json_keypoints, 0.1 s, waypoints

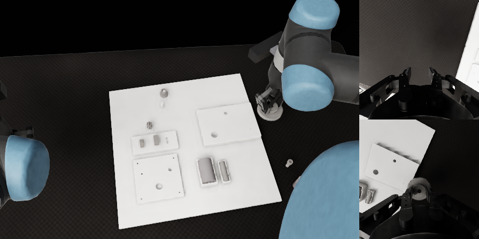R 579 -240 94, 0 0 -100, 55 -83 0, 31. L 422 331 141, 0 0 -100, 28 -96 0, 42. Camera 153 -8 760, 50 0 -87, -1 -100 0
{"right": {"points": [578.9, -240.0, 214.1, 564.7, -218.3, 94.2, 593.0, -260.9, 94.0]}, "left": {"points": [422.0, 331.2, 260.9, 430.6, 301.2, 140.9, 412.9, 360.9, 140.9]}}

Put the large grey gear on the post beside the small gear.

{"right": {"points": [580.2, -239.8, 216.3, 574.7, -231.2, 96.3, 586.0, -247.7, 96.3]}, "left": {"points": [422.1, 332.0, 260.3, 430.7, 302.0, 140.3, 413.0, 361.7, 140.3]}}
